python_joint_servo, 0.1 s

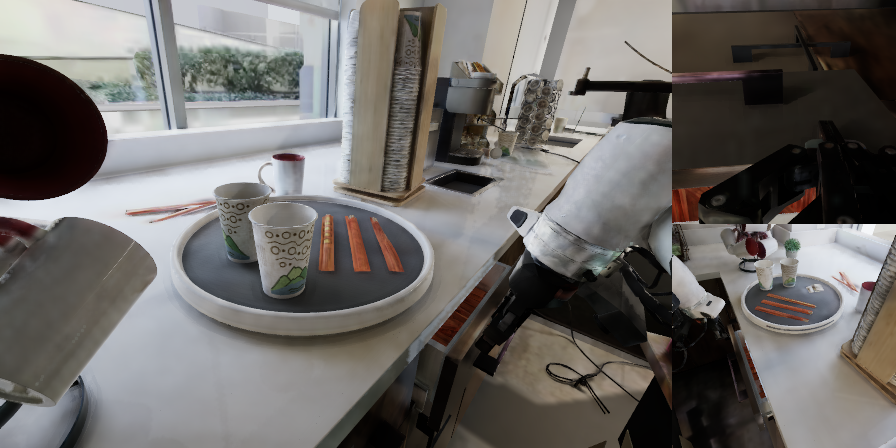R joints 3 5 -3 -169 -1 192 16, 393 5 145, 29 0 -96, 25 96 8, 0. Camera 432 448 498, 41 -82 -40, -89 -46 4
arm.servo_j([0.053, 0.084, -0.048, -2.949, -0.023, 3.346, 0.287])
arm.gripper.move(0.000)

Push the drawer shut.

arm.servo_j([0.035, 0.236, -0.067, -2.889, -0.050, 3.570, 0.262])
